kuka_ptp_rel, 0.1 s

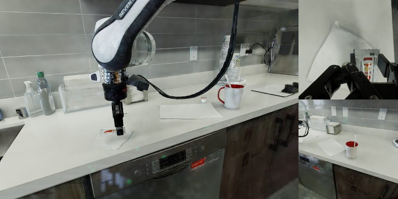R joints 9 23 22 -111 -13 133 -41, 541 310 51, 1 0 -100, -98 19 -1, 41. Camera 42 398 314, 88 -36 -31, -40 -92 -5

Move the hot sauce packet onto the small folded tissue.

PTP_REL {A1 -0.16, A2 -0.06, A3 0.16, A4 -0.12, A5 -0.09, A6 0.15, A7 0.14}
GRIP(1.3)
